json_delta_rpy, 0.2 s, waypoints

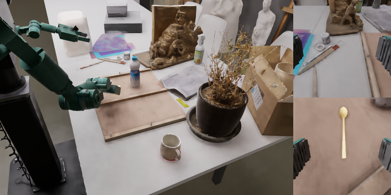R 408 126 51, 45 60 -66, 80 -60 0, 80. L 355 476 258, 92 1 -40, 1 -100 -1, 80. Camera 178 -921 806, 32 73 -60, 92 -39 1

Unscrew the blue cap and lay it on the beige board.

{"right": {"position": {"x": -3.0, "y": -6.3, "z": 9.8}, "rotation": {"roll": 3.5, "pitch": -1.9, "yaw": 1.9}}, "left": {"position": {"x": 0.0, "y": -0.1, "z": 0.1}, "rotation": {"roll": -0.1, "pitch": 0.1, "yaw": 0.0}}}
